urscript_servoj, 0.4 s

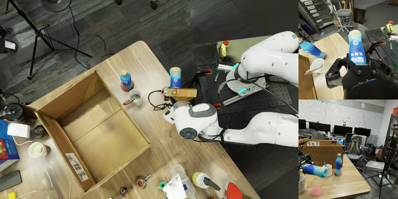R joints -70 -63 106 -142 23 125 -71, 380 31 179, -6 -76 -64, -98 15 -9, 60. Camera 570 360 1233, -4 -27 -96, -99 14 0
servoj([-1.2182, -1.1075, 1.8520, -2.4752, 0.4059, 2.1777, -1.2309])
rq_move(74)

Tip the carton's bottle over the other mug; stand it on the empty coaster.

servoj([-1.1470, -0.6944, 1.5551, -2.7214, 0.6149, 2.4676, -1.6064])
rq_move(193)
